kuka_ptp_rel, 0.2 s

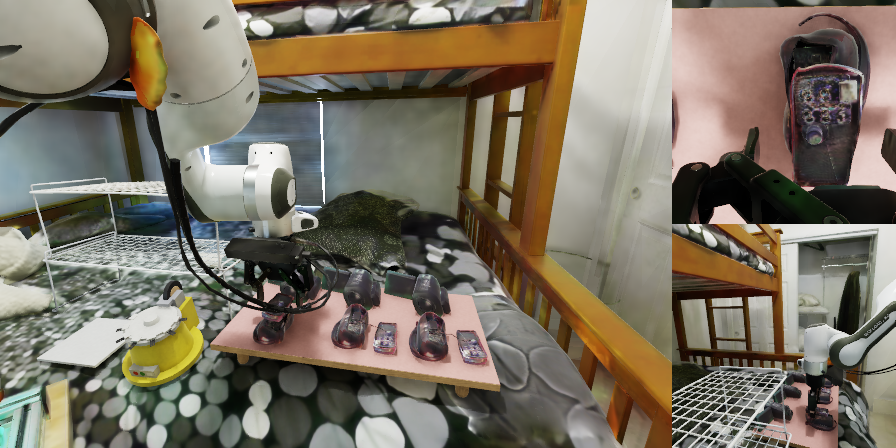R joints 124 -41 -110 -129 -55 132 12, 503 125 124, 0 0 -100, -62 78 0, 88. Camera 217 -471 509, 57 77 -30, 80 -60 -2

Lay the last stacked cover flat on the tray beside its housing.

PTP_REL {A1 0.18, A2 0.27, A3 -0.19, A4 -0.01, A5 0.25, A6 0.18, A7 -0.14}
GRIP(87.4)
